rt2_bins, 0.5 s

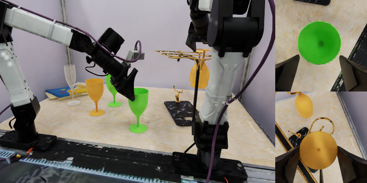R 383 -309 316, 79 -30 -54, -34 -94 2, 75. L 179 -29 164, 35 -66 -66, -88 -47 0, 86. Camera -473 -203 403, 92 20 -33, 22 -98 0

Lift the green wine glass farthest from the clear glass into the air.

0 152 126 128 128 128 127 64 137 110 110 128 128 128 0
